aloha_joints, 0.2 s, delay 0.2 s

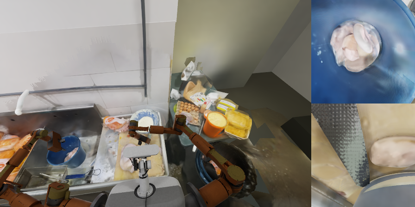R joints 32 96 16 -64 52 110 -69, 444 27 109, 24 -22 -95, 52 85 -7, 83. L joints 8 9 -53 -76 -90 81 58, 484 747 91, 8 -14 -99, -92 -40 -2, 84. Camera -60 -57 1151, 66 -4 -75, -10 -99 -3
[0.137, 0.154, -0.924, -1.332, -1.572, 1.406, 1.010, 1.00, 0.558, 1.671, 0.273, -1.116, 0.916, 1.912, -1.208, 0.99]

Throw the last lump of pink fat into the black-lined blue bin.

[0.137, 0.154, -0.924, -1.332, -1.572, 1.406, 1.010, 1.00, 0.503, 1.795, 0.315, -0.888, 0.701, 1.797, -1.398, 1.00]
